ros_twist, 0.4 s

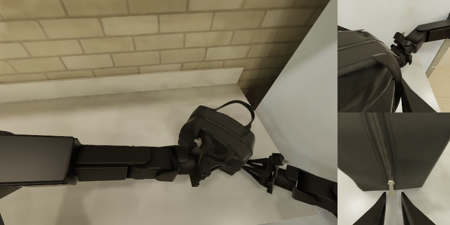R 521 -379 27, 58 70 -42, 77 -64 1, 23. L 490 -247 147, 5 -97 -25, -99 -8 11, 8. Base. Camera 340 -90 569, 63 -3 -78, -5 -100 0

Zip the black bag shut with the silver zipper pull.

right_twist: {linear: {x: -0.003, y: 0.003, z: 0.000}, angular: {x: 0.00, y: 0.01, z: 0.01}}
right_gripper: {position: 0.024}
left_twist: {linear: {x: 0.004, y: 0.009, z: -0.032}, angular: {x: 0.10, y: 0.01, z: 0.01}}
left_gripper: {position: 0.040}
cmd_vel: {linear: {x: 0.000, y: 0.000}, angular: {z: 0.000}}
